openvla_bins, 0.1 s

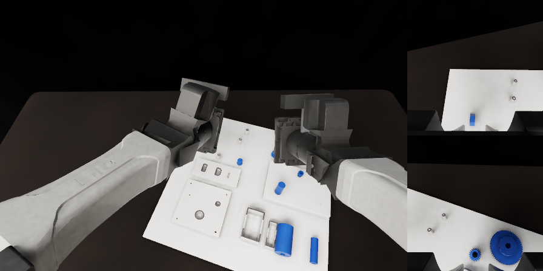R 195 40 586, -3 -20 98, 100 -4 2, 35. L 6 10 601, 26 -21 94, 95 24 -20, 29. Camera 559, -1 -59 -80

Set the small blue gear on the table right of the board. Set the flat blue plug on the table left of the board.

127 126 133 128 128 128 121 130 126 132 128 129 129 104
